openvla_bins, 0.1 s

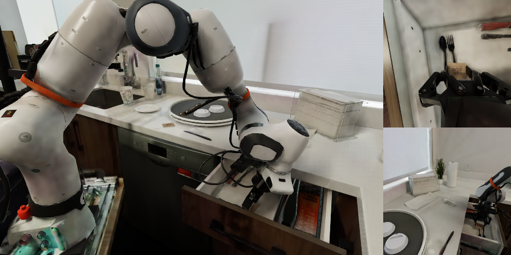R 200 274 773, -25 80 55, 64 -29 71, 58. Camera 432, 0 -92 -39

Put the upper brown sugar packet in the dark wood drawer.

128 129 128 128 128 128 52
